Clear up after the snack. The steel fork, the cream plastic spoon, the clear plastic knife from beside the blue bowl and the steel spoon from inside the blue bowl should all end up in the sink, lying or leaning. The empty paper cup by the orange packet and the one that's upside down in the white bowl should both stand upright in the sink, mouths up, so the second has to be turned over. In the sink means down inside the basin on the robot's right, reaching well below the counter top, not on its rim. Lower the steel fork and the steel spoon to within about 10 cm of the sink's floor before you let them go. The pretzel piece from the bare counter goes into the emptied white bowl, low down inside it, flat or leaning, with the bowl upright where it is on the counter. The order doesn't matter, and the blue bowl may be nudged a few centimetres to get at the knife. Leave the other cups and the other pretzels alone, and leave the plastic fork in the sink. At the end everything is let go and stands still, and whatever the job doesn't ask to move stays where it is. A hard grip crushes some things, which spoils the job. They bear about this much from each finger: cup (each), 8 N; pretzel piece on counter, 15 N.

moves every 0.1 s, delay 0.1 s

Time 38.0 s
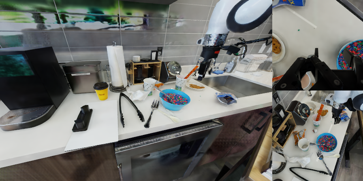C529 R591553375502600500431502428059e655420304

R402513501499502502500
R401515502
R412516502
R423515502
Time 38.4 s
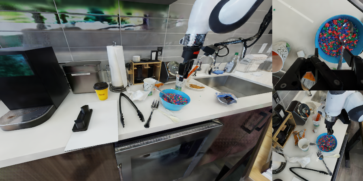C529 R564554373500600502430501429059e646423315

R443512502
R459509503
R477506502
R488504502
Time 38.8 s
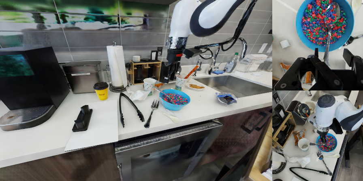C529 R547557374500600500429500429059e637429325

R495502500
R498501499
hold
R500502498
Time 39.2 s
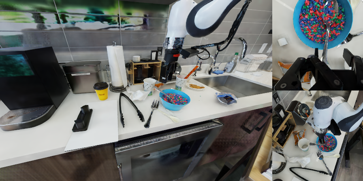C529 R545557374500600500429500430059e635430327

R500502499
hold
hold
hold
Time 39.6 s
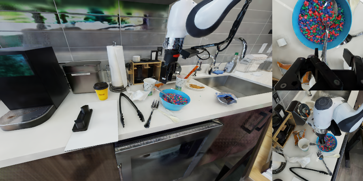C529 R545557374500600499429500430059e635430327

hold
hold
hold
hold
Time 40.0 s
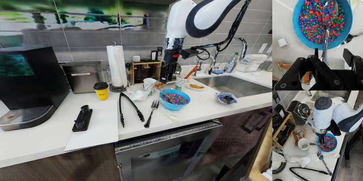C529 R545557374500600500429500430059e635430327

hold
R502508498500502500474
R504516496500504500474
R507536493500508500477
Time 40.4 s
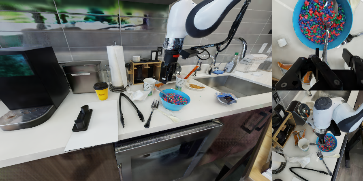C529 R545558374501600499428500431046e634431327

R509553490501511501487
R507559491501509502500
R505557493500505502500
R501542496500503502500
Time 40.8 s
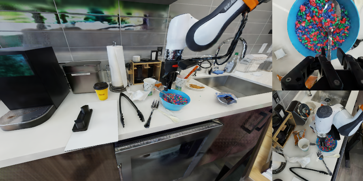C529 R548573371502600499423501437032e630435331

R499528499501502503500
R497514500501501503500
R497504500501501503500
R497500500
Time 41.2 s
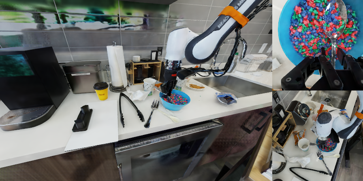C529 R548581371502600499422501437032e627438334

R497498501
R497498500
R497498500
hold
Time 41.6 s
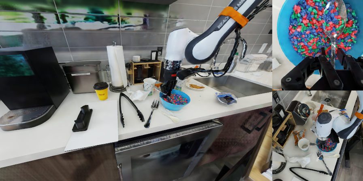C529 R548581371501600499422500438032e627438334

hold
R502500498
R503500498
R503500499
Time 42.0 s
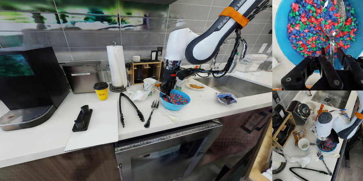C529 R547581371500600499422499438032e627438334

R502499499
R502498500
R501498500
R501498501
R501498501
R501498500
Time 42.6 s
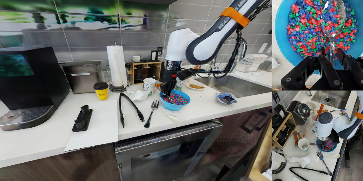C529 R547581371500600499422499438032e627438334

hold
hold
hold
hold
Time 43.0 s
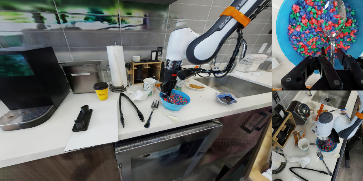C529 R548580371500600500422500438032e627438334

hold
R500500500500500500468
R500500500500500500468
R500500500500500500470
R500500500500500500481
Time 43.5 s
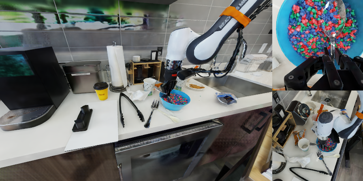C529 R548580371500600500422500438015e627438334

R500500500500500500490
R500500500500500500491
R500500500500500500491
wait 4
R502496499
R505492498
R510484496
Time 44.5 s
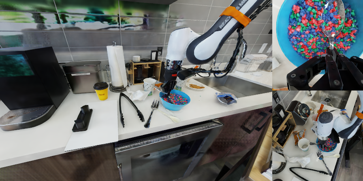C529 R548580371500600500422500438009e628437333

R516477495
R519468492
R521461490
R520459488
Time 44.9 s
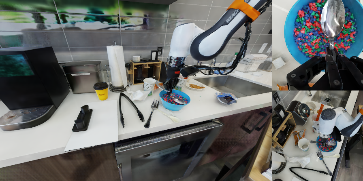C529 R551575371499600501421500439009e631434330

R518459489
R515466490499497499491
R512473491498497499491
R508484493498497499491
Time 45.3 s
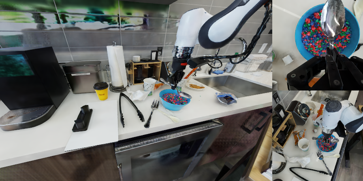C529 R555564369499600501420500440009e638428323

R505491494498498499491
R502496496498498500491
R501498497498498500491
R500498497498498500491
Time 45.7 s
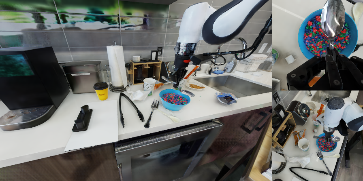C529 R557562368500600502421501439009e640426320

R499498498498498500491
R500498498
R500498499
R499498500
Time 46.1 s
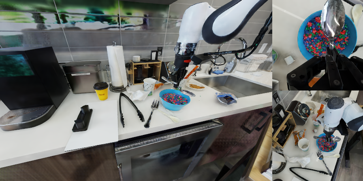C529 R557562367500600500421500438009e640426320

hold
hold
hold
hold
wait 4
